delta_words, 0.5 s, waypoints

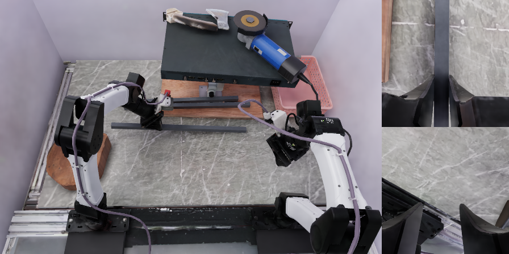R 318 808 382, -20 95 26, 80 1 60, 49. L -101 895 553, 71 71 -2, 6 -9 -99, 18. Camera 958, 2 85 52, 100 -2 0

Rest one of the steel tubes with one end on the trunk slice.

R right 0 tipaway 0 close 1 L left 66 up 47 near 99 tipaway 3 ccw 4 tipleft 4 close 18
